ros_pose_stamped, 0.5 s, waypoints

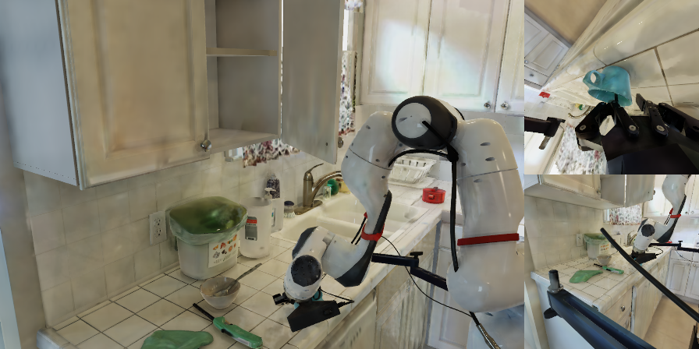R 544 -95 56, 47 -59 -65, 60 76 -25, 46. Camera -83 863 736, 60 -76 -25, -79 -62 0
pose: {position: {x: 0.5438, y: -0.0952, z: 0.0558}, orientation: {x: 0.250, y: 0.874, z: -0.239, w: 0.340}}
gripper: {position: 0.0455}

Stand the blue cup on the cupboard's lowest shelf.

pose: {position: {x: 0.5526, y: -0.0963, z: 0.0526}, orientation: {x: 0.254, y: 0.867, z: -0.249, w: 0.348}}
gripper: {position: 0.0001}
